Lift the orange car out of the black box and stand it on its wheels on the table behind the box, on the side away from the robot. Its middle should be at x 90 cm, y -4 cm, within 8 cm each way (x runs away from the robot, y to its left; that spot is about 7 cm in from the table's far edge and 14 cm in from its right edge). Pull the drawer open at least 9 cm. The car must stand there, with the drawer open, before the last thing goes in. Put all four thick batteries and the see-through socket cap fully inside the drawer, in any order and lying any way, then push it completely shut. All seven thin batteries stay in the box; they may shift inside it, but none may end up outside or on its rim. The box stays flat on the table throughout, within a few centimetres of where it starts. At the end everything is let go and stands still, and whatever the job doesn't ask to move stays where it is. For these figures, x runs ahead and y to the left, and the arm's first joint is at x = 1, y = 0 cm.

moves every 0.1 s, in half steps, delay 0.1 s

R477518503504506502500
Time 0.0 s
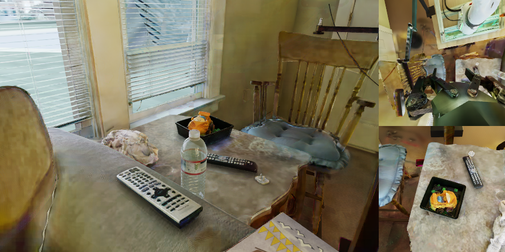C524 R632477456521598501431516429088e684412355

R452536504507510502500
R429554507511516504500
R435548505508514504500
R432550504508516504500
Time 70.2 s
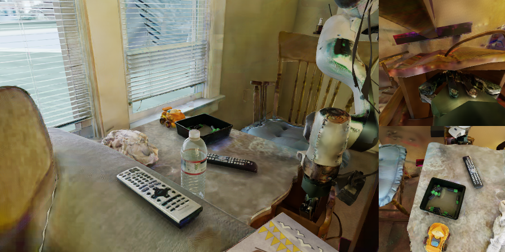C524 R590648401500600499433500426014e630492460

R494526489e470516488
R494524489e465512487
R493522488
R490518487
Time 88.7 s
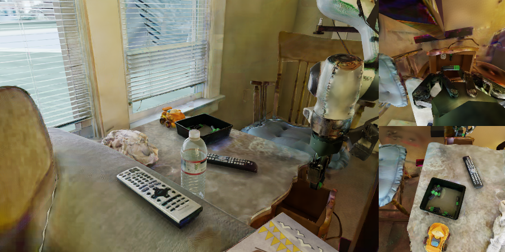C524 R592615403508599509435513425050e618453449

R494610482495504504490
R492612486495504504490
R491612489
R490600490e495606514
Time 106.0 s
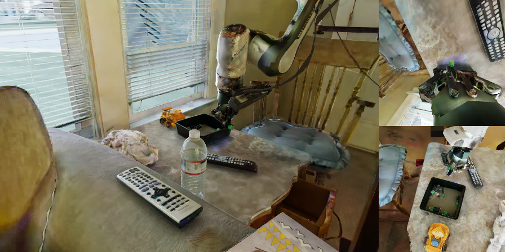C524 R537595463507595530420523445013e615449446

R552476437496492501490
R559476426494492499490
R547478443498494501490
R549476442498494501490
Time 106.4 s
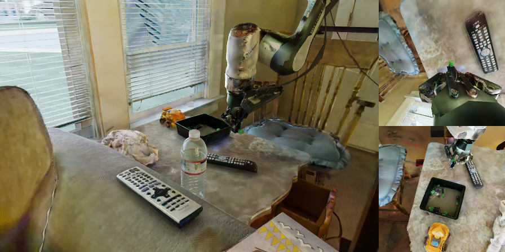C524 R544595454508596527422523441013e617445445

R551476438496492501490
R558478428494492499490
R546478445497494502490
R547478443497494502490
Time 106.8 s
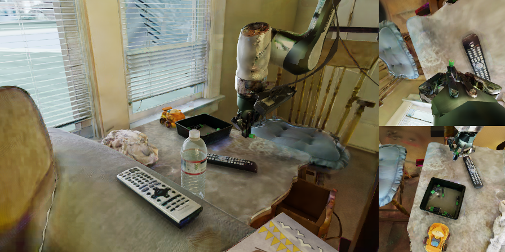C524 R551595444510597523425523438013e618442444

R549476439496494501490
R557478430494492499490
R545478447498494501490
R547478443497494502490
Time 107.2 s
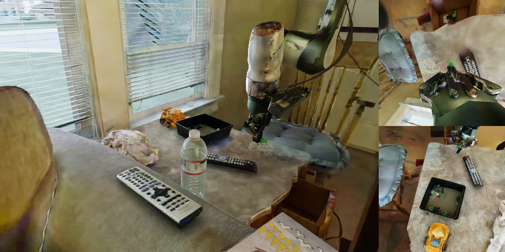C524 R558595435511597520428522434013e619439442

R549478439496494501490
R556478432496492501490
R544478449497494502490
R545482447497494502490e519472488
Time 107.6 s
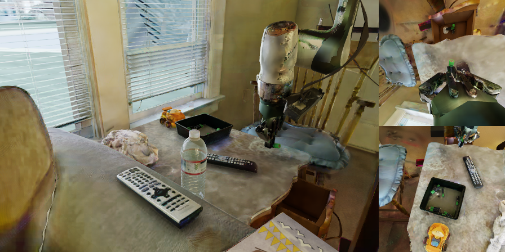C524 R564595426513598517430521431013e620437441

R550484444496494501490
R558490435494494499490
R545490450496494501490
R547498453
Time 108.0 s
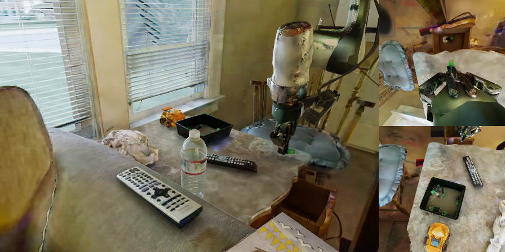C524 R573595416515598514434520428013e621436441

R550506454
R560514446
R548512458
R549526459
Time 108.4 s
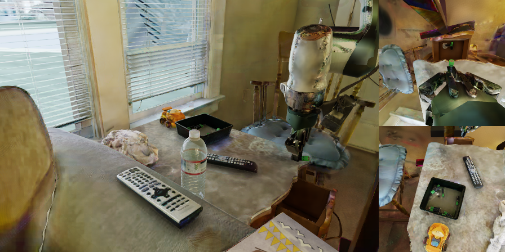C524 R579596410514598514435520427013e621436441

R549540462
R555554457
R543546464
R534560472
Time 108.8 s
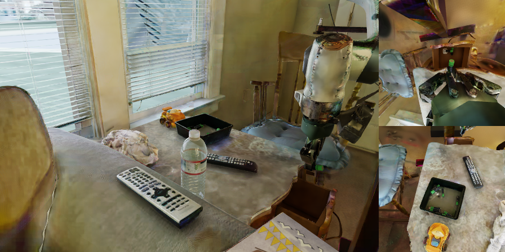C524 R588602404513598514435519427013e619441443

R523574484
R517584489
R509598495
R503606498
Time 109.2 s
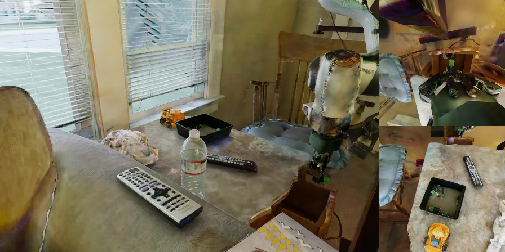C524 R592610403514598514435520427013e617448447

R499606498
R497608502e484614528
R495610504e487614523
R495602504
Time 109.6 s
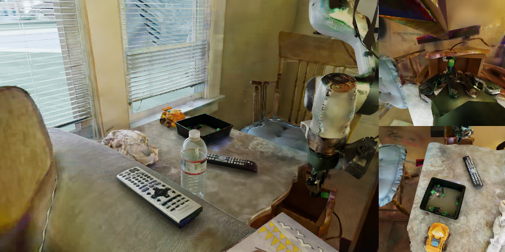C524 R593623404514598514435520427013e615462451

R495596506
R493588508
R492576509
R491566507
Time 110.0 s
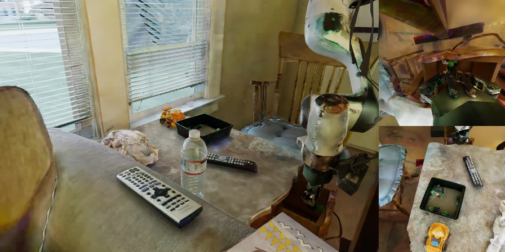C524 R594637406514598514434520428013e614475453

R491548505
R494540502
R496534501
R497530502
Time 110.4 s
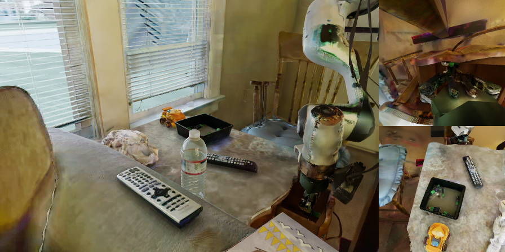C524 R593643407514598514433520428013e614481454

R498528501
R497526500
R497524500
R497524500
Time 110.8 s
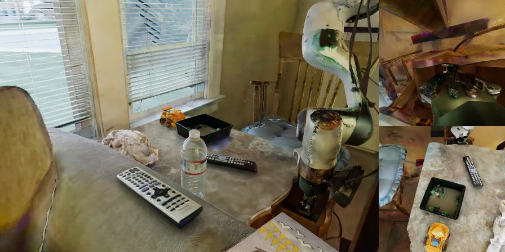C524 R594645407514598514433520428013e614484454

R497520500
R498516497
R498512497498496501514
R496510495498496501514
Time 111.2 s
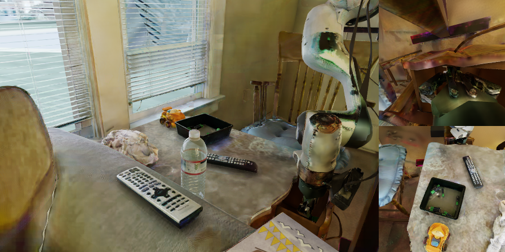C524 R594647408514598514433520428013e614486454

R496508498498496501514
R496508498498496501507
R498508497
R498506497
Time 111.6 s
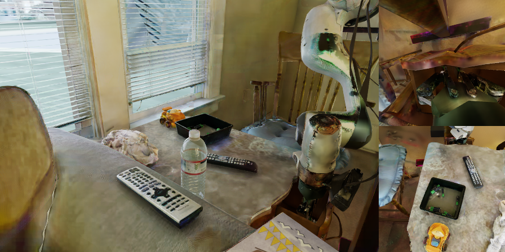C524 R594648408514598515434520428028e613486453

R498504497
hold
hold
hold
